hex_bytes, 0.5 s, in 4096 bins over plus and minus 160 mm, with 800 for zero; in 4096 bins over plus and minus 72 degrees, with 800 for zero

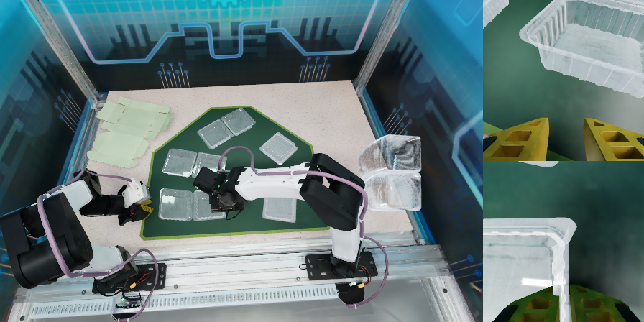R -58 805 341, -16 96 24, 99 14 10, 5. L -296 784 326, 63 73 28, 41 0 -91, 25. Camera 824, 0 85 53, 100 0 0

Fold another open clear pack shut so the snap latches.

7E78188217F47FB7FFFFF7EB7FD82F800800800BA6
